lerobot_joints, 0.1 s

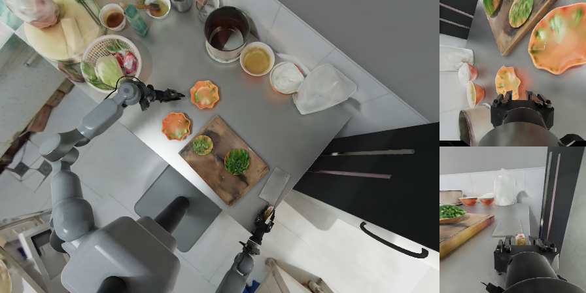R joints 83 -53 -146 90 35 19 -10, 431 -389 15, 95 15 -27, 16 -99 0, 50. L joints 36 -32 1 -75 35 -34 35, 586 368 87, 53 -44 -72, -59 41 -69, 39. Camera 472 6 1230, 4 3 -100, 64 -77 0
{"right_j1.pos": 82.7, "right_j2.pos": -53.3, "right_j3.pos": -146.2, "right_j4.pos": 89.7, "right_j5.pos": 35.4, "right_j6.pos": 18.8, "right_j7.pos": -9.9, "right_grip.pos": 56, "left_j1.pos": 35.7, "left_j2.pos": -32.3, "left_j3.pos": 0.7, "left_j4.pos": -75.4, "left_j5.pos": 35.0, "left_j6.pos": -33.5, "left_j7.pos": 35.0, "left_grip.pos": 44}

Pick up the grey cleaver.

{"right_j1.pos": 83.5, "right_j2.pos": -54.1, "right_j3.pos": -145.9, "right_j4.pos": 89.1, "right_j5.pos": 34.6, "right_j6.pos": 18.3, "right_j7.pos": -10.7, "right_grip.pos": 56, "left_j1.pos": 34.1, "left_j2.pos": -32.8, "left_j3.pos": 1.8, "left_j4.pos": -74.1, "left_j5.pos": 37.7, "left_j6.pos": -35.5, "left_j7.pos": 34.2, "left_grip.pos": 43}
